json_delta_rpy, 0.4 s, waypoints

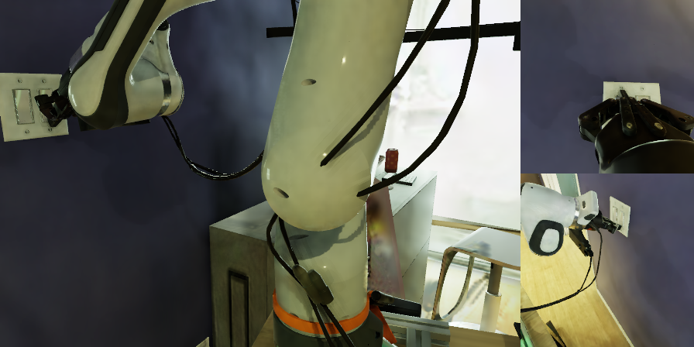R 579 -165 384, 83 -17 -52, 20 98 -1, 0. Camera -85 423 460, 34 -91 -23, -94 -35 0

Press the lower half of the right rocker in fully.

{"arm": {"position": {"x": -19.4, "y": 5.3, "z": 8.7}, "rotation": {"roll": 0.0, "pitch": -0.8, "yaw": 0.1}, "grip": 0.45}}
